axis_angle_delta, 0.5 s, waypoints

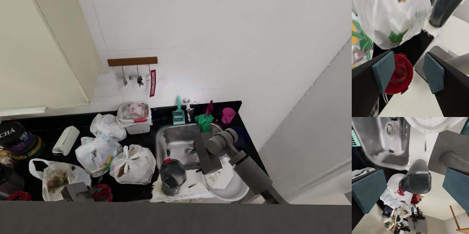R 415 -106 520, 13 28 -95, -95 -26 -20, 82. L 298 349 388, 44 -47 -77, -73 -68 -1, 43. Base. Camera 70 -1 1253, 64 -1 -77, 1 -100 1

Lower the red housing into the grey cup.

right rotation: 0.44 0.90 -0.07 0.1
left position: -1.1 0.0 -7.3; rotation: -0.94 -0.21 -0.26 0.4; gripper: 4.0
base: 0.0 0.0 0.0
